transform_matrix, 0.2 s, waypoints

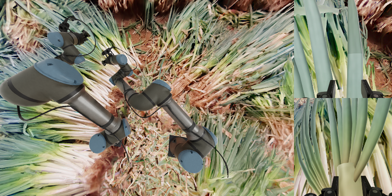R 681 507 253, 25 85 -46, 88 -40 -26, 36. L 813 626 380, 78 10 -62, 45 -77 45, 42. Camera 219 -40 947, 20 10 -98, 14 -99 -7
right matrix: 0.405 0.878 0.255 0.681 0.342 -0.404 0.848 0.507 0.848 -0.256 -0.464 0.253; gripper: 0.036
left matrix: 0.432 0.455 0.779 0.813 0.636 -0.766 0.095 0.626 0.640 0.454 -0.620 0.380; gripper: 0.042

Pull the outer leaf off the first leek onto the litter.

left matrix: 0.423 0.441 0.792 0.825 0.638 -0.765 0.086 0.611 0.643 0.469 -0.605 0.372
